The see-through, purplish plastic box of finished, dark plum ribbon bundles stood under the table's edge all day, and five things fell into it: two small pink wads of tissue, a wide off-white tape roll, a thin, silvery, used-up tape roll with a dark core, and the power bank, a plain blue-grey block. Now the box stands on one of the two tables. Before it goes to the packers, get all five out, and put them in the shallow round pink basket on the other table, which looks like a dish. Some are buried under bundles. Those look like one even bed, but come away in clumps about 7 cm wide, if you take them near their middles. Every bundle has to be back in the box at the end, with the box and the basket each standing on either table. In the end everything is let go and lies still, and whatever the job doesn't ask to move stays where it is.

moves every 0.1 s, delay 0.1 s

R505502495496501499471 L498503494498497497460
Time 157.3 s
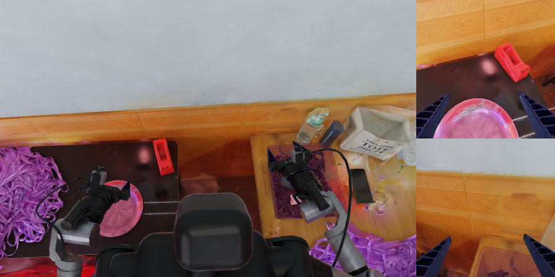C565 R568775372470527592595500531104e607740245 L411778340517558580598501479103e398750222

R510505490491502499471 L495505489497493494460
R515506485487503498483 L493508483495489491460
R518507481484504497500 L491510479494487488467
R519507480483504496500 L490511477494486488479
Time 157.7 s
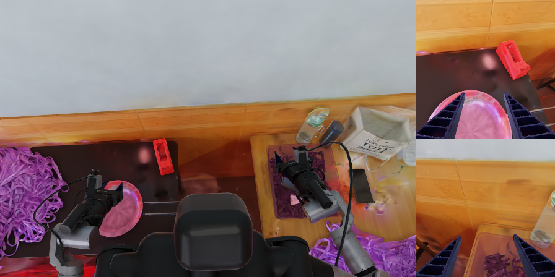C565 R573778367474541587596503527075e610734244 L409780335514561578599489490053e402750218

R519507480483504496500 L490511476494486488491
R520507480483504496500 L491510477494487488500
R520507480483504496500 L490511477493486488500
R520507481483505496500 L490511477493486488500
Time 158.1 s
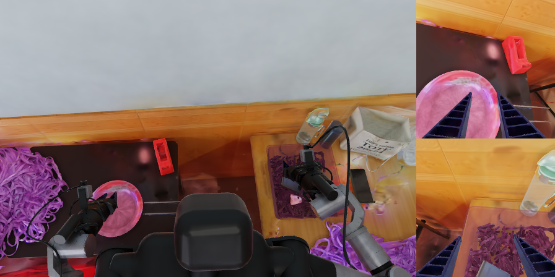C565 R581782359482563575598504520075e615722247 L405785326510565575595472511038e408750211

R520508480483505497500 L490511477494486488500
R521508480483504497500 L489511476494486488500
R523508481483504496500 L489512476493486488500
R522507481483505496500 L489512476493486488500
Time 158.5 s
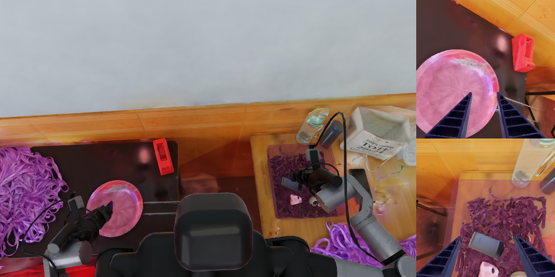C565 R589785350489581558599504513075e618710253 L402789316508570571585457532038e413748207

R522507481483505496500 L490512476493486488500
R521508481483505497500 L489512476493486488500
R522509480483504497500 L489512477494486488500
R514505488490502497500 L489512476493485488500
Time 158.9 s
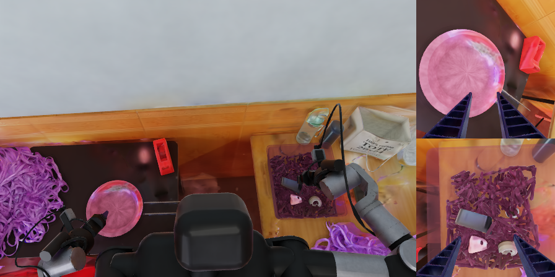C565 R597789342496593536600502506075e619701260 L398793307508575566568448552038e417746203

R506501497497501498500 L490512476493485487500e501488490
L490511476494486488500e499486490
L489512475493487488500
L489513476493486488500
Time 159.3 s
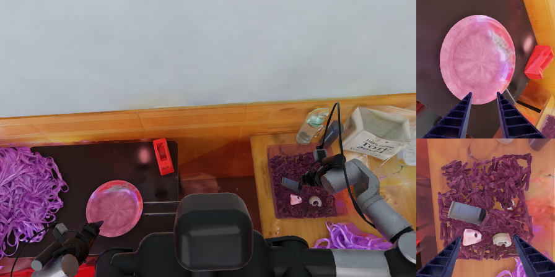C565 R599789340499595531600500505075e618698264 L395798298509579561545442568038e418742200

L489513477493487489500
L493509485496492493500
L496510491498495496500
L498513494498496497500
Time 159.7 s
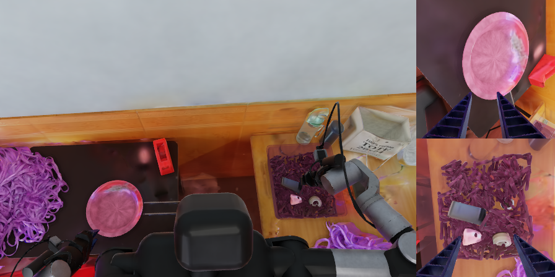C565 R599789340499595531600500505075e618698264 L392802291511582556527443577038e418741199

L498514495498497497500e498497499
L498511497499497498500e497496498
L499509496499498498500
L499507496
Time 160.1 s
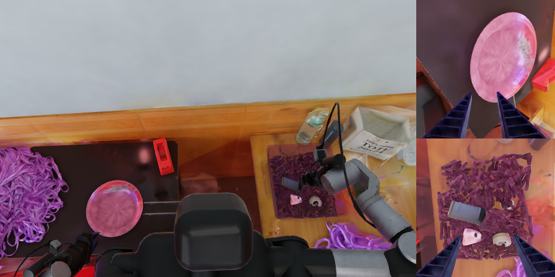C565 R599789340499595531600500505075e618698264 L391807289511583555522444580038e418741198

L499506497499499499500
L499505499499498499500
L499505499
L499505498500498499500
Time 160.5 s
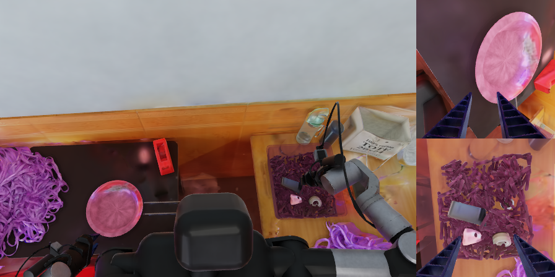C565 R599789340499595531600500505075e618698264 L391809288512583554520444581038e418741198

L500505498e497496499
L500503500e496496499
L500502499
hold
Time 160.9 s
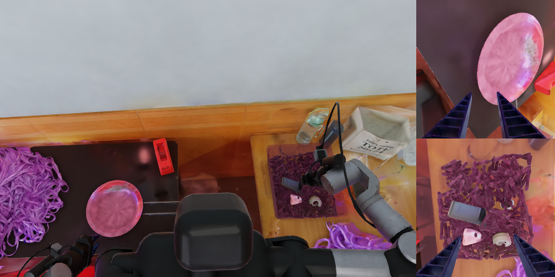C565 R599789340499595531600500505075e618698264 L390810288511583555519444581038e418740198

hold
R499500500499496500488 L501507503
R497500501499492499488 L502514507
R496500502498488497493 L505522513500500498500
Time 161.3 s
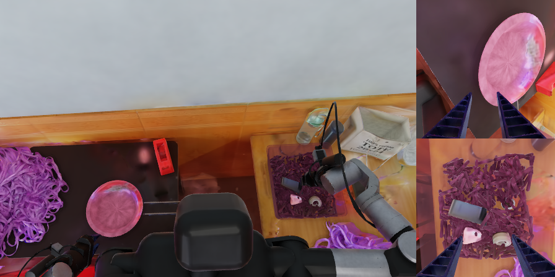C565 R599789340498595530600499509068e618697264 L391812288511583554519444581038e418741199

R494500502498484497500 L505528516
R494500502498483497500 L505526515
R494501502498484497500 L505521513
R494500502498484497500 L504517511
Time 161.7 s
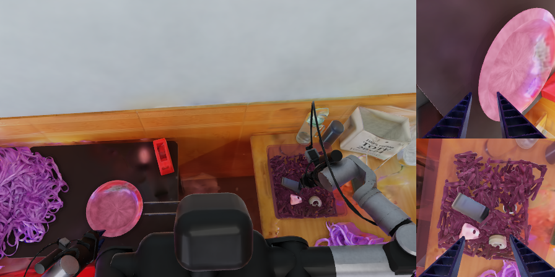C565 R596790340496596527595495532064e618695268 L392822294512583554518444581038e416747204

R494500502498483497500 L503515511
R493501502497483497500 L502512509e495504506
R493502502497484497500 L503509507e495502504
R493502503498484498500 L501505502500500500462
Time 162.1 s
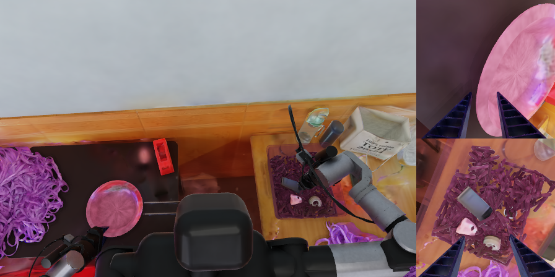C565 R594790341495598521583492555064e617699271 L393828297512583555518444581038e416750207

R494502503498483497500 L501502501500500500462
R494503502498483497500 L500500500500500500475
R493504502498483497500 L500500500500500500495
R494505502498484497500
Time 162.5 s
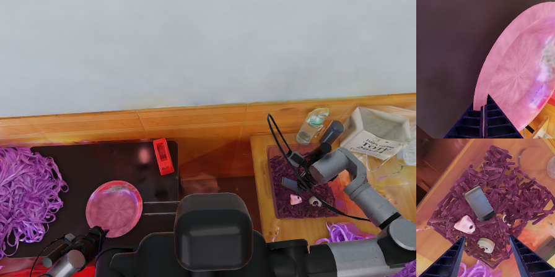C565 R591791341495598517566491574064e617704274 L393828298512583555518444581004e415750207

R493506502498484497500
R493508502497484497500 L500492500
R493510502497483497500 L500484500
R494514503498485498500 L499476501
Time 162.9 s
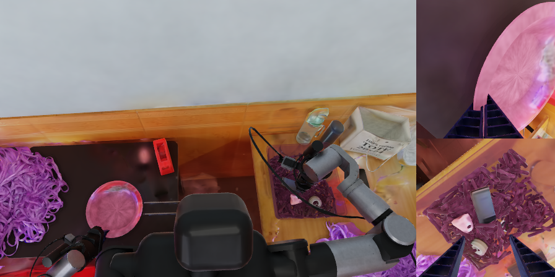C565 R589794342496599512546491589064e616710277 L393827298513583554517444581004e415749207

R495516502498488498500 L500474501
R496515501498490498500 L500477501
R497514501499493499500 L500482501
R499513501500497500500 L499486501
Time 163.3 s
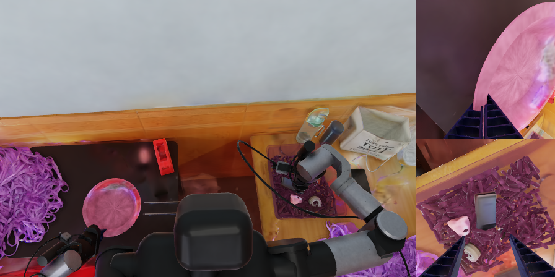C565 R587799342497600509529492595064e614715280 L393818298513583554517444581004e414746205

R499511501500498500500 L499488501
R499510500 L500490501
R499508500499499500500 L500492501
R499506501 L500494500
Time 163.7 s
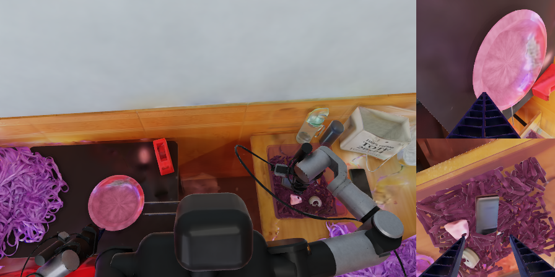C565 R586803342498600509526492596064e614718281 L393814298512583554517444581000e413745204

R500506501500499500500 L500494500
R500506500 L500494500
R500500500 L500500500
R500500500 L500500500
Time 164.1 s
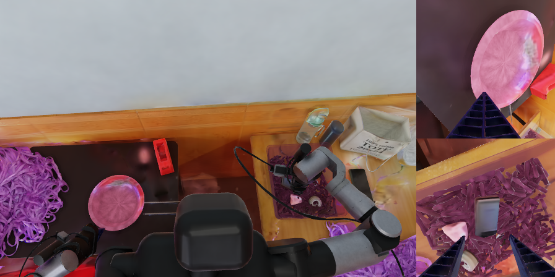C565 R586805343498600509525492596064e613719281 L393812298512583554518444581000e412744203

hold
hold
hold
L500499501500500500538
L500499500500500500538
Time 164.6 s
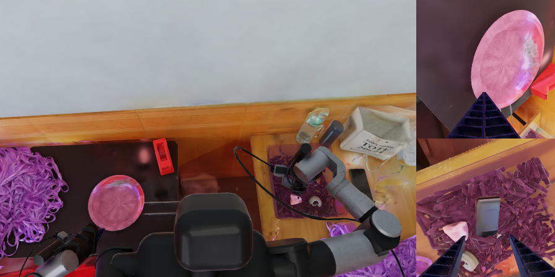C565 R586805342498600508525493596064e613719281 L393812298512583554518444581004e412744203

L500499500500500500528
L500500500500500500509
hold
hold
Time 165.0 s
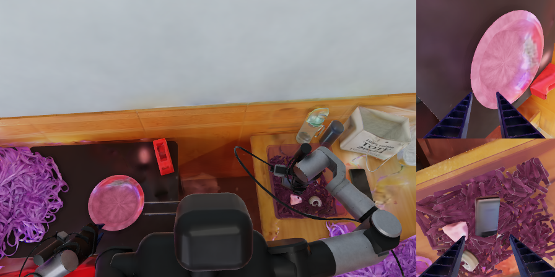C565 R586805343498600508525492596064e613719281 L393812298512583554517444581037e412744204

hold
L501507501
L501514502
L502520505
L502522507
L503520509
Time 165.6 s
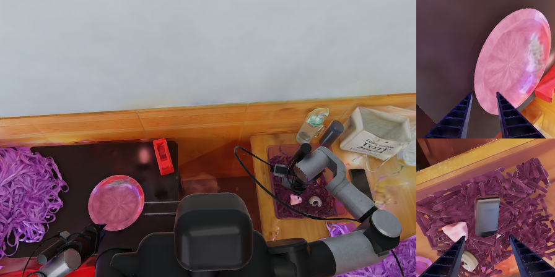C565 R586805343497600509525492596064e613719281 L393818299512583554518445581037e413746205

L503517510
L503515511
L503515511
L503512509
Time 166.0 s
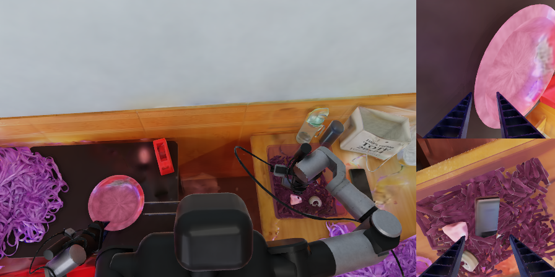C565 R586805343497600509525492596064e613719281 L394825303512583554518445581037e413750209

L503510506
L501505503501500500462
L501502501501500500462
L500501501500500500476
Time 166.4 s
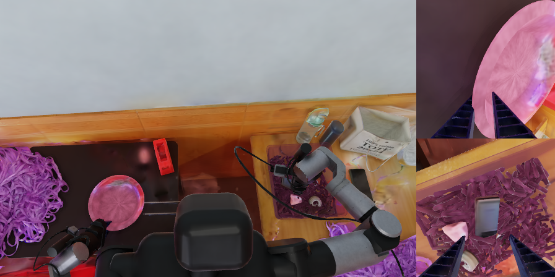C565 R586805343497600509525492596064e613719281 L395828305512583555518444581014e413753211

hold
hold
hold
hold
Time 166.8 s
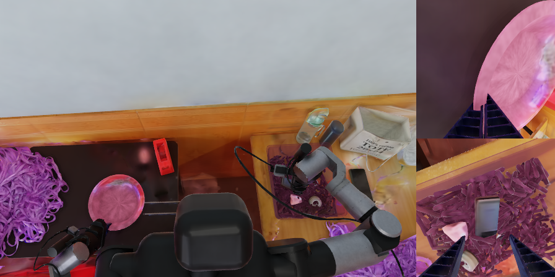C565 R586805343497600509525492596064e613719281 L395828305512583554518444581004e413752211

L500492500
L500484500
L499473500
L500468500
L499465501
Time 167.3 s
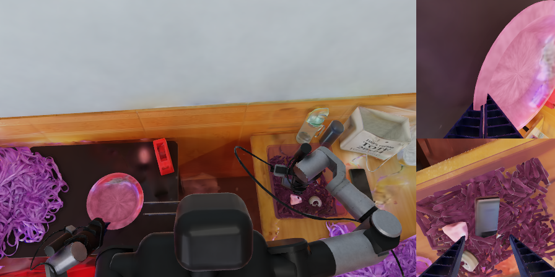C565 R586805343497600509525492596064e613719281 L395821305513583554517444581004e412750210

L500466500
L499479500
L499493500
hold
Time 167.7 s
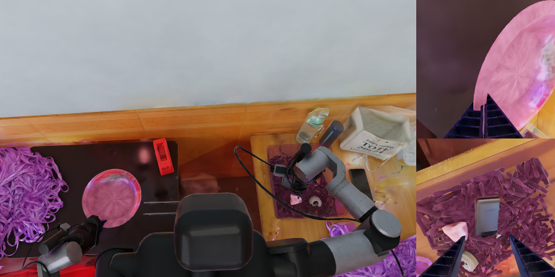C565 R586805343497600509525492596064e613719281 L395810305512583555518444581004e410747208

hold
L512495503
L524491506500502500497
L535492509501506500497
L536496509501509500497
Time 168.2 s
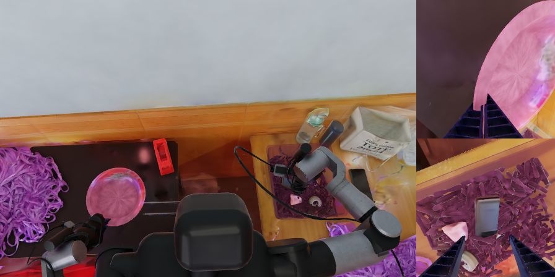C565 R586805343497600509525492596064e613719281 L401809306513583554520444581004e410748208

L537497510501509499497
L536499510500510500497
L537501511500512500497
L536501511501512500497
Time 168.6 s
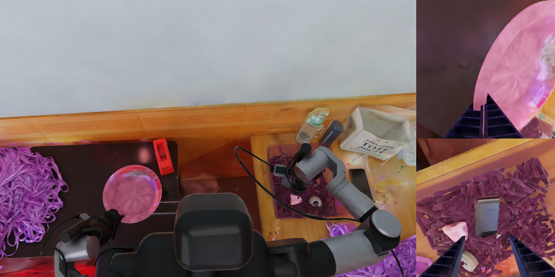C565 R586805343497600509525492596064e613719281 L415808310520583552530444577004e410750211

L536501510501512500497
L537501510500512500497
L536501510500512500497
L536501510501512500497
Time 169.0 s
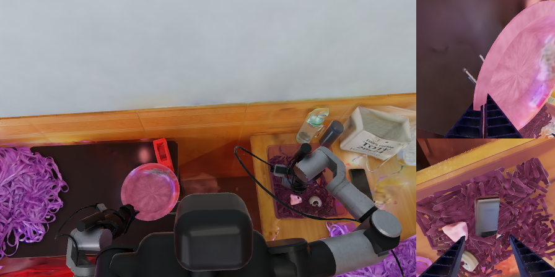C565 R586805343497600509525492596064e613719281 L429809314529583548542445572004e408754217

L537501510501512500497
L536501510501512500497
L536501510501512499497
L536503509500512500497
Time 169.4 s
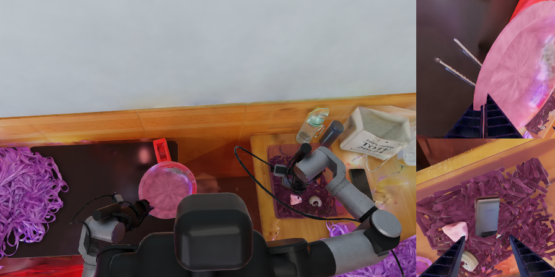C565 R586805343497600509525492596064e613719281 L444810318536583543554444563004e407759226

L535503509500512500497
L536502510500511500497
L536502510500511500497
L537501510500512499497
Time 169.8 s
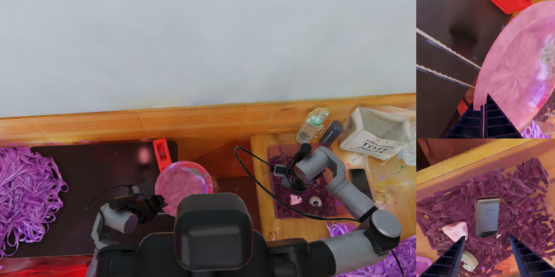C565 R586805343497600509525492596064e613719281 L457811322542583536563444554004e408764237

L535502510500512499497
L536502510500512500497
L536502509501511500497
R500505501498500499500 L536502509501511500497
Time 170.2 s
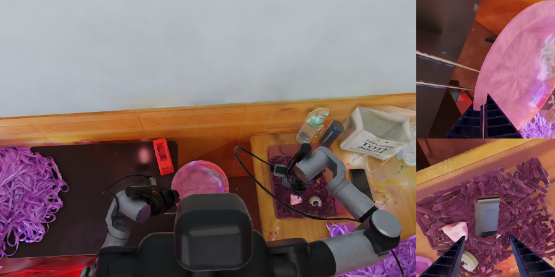C565 R586805343497600509525492596064e613719282 L472812326548583529571444543004e411768250

R499510502496501499500 L536503509500512500497
R499512502495501500500 L536502509500512500497
R499514503495501499500 L536502509500511500497
R499517502494502499500 L535502509500512500497
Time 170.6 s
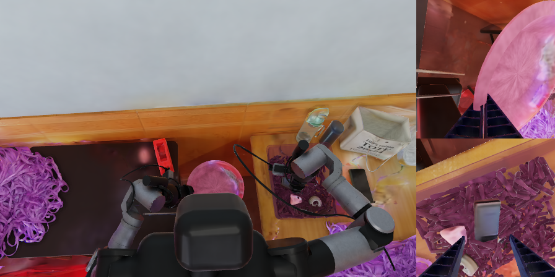C565 R586809344498600504526497596064e610723285 L486813329552583521577444530004e417770263

R498517502493501499500 L532502509500511500497
R500511502495501499500 L521501505500507500497
R500508501 L518501504500505500497e502495518
R501508500 L518502504500505500497e501494520
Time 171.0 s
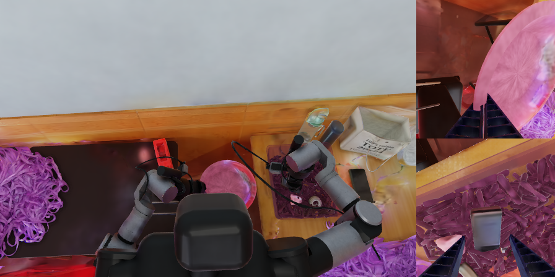C565 R585815345499600497528503596064e606728290 L496814332554583514580444521004e422769273

R500508499 L516501505500506500497
R500507499 L512501503500505500497
R501506499 L511500503500503500497
R500505499 L510501502500503500497
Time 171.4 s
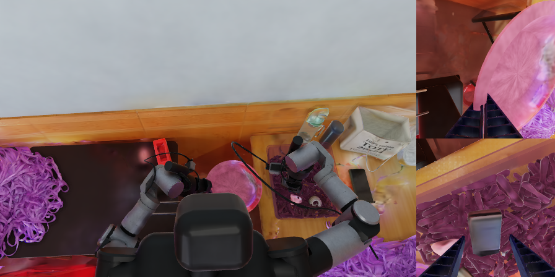C565 R585817345499600497528503596064e606730290 L502814334555583510582444515004e423767279

R500504498 L509500502e498495511
R500503498499500500500 L508500501500502499497e495494511
R501503499 L505501502
R500503499 L504501502501502500497
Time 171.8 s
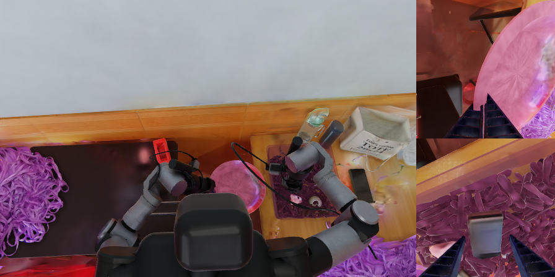C565 R585819345499600496528504596064e605730290 L505815334556583509582444513004e424766283

R500502499 L505500502
R500502499 L506499501500502500497
L504499500e498496507
L502499500e497497505
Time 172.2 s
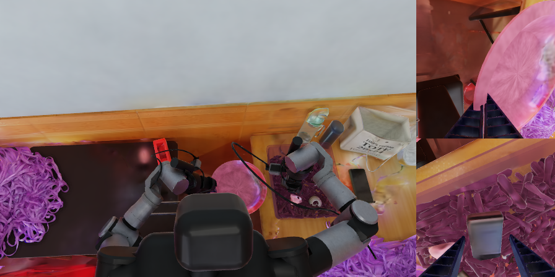C565 R585819345499600496528504596064e605731290 L506815335556583508582444511004e424765284

hold
hold
R500503499
R500505499
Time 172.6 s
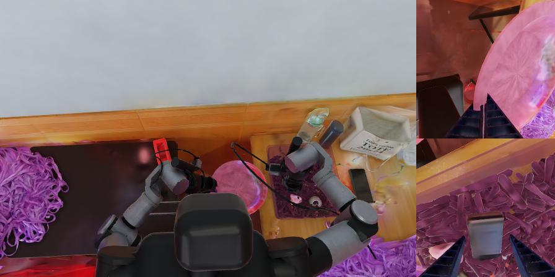C565 R585819345499600496528504596064e605731290 L506815335555583508582444511004e424765285

R500506499
R500507499
R500500500
R500500500
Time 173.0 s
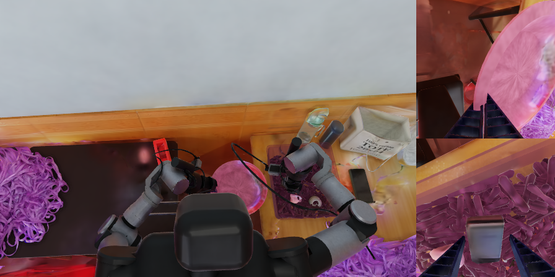C565 R585821345499600496528504596064e604732290 L507815335555583508582444511004e424765285

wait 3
R500500500
R500500500500500500460
R500500500500500500460
R500500500500500500460
